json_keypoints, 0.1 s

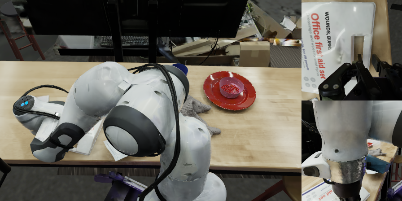R 75 522 26, 15 3 -99, -97 -16 -16, 29. Camera -212 1 908, 58 25 -78, 41 -91 0
{"arm": {"points": [56.2, 518.3, 144.8, 98.6, 525.7, 30.1, 50.8, 517.8, 22.4]}}

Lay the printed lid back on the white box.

{"arm": {"points": [56.9, 522.7, 133.0, 97.8, 529.5, 17.7, 49.4, 521.5, 10.7]}}
